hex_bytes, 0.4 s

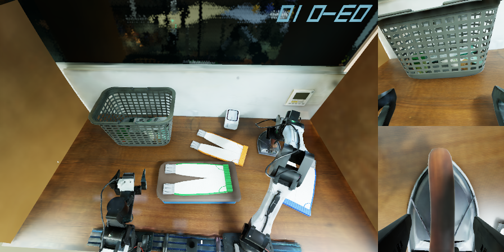R 484 767 565, 11 88 47, 97 0 -23, 69. L -271 683 309, -8 6 100, 99 15 7, 106. Camera 862, -1 76 65, 100 2 0

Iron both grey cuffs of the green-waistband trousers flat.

7F08048B68068017F6573800800800800800800000
